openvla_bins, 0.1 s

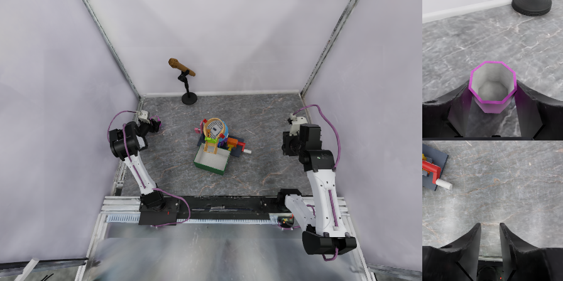R 335 25 813, 0 -27 96, 100 -9 -2, 27. L -351 -125 1151, 34 -74 59, 94 28 -19, 52. Camera 971, -5 -50 -87

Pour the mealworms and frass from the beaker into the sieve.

128 128 128 128 128 128 81 128 128 129 128 128 127 36
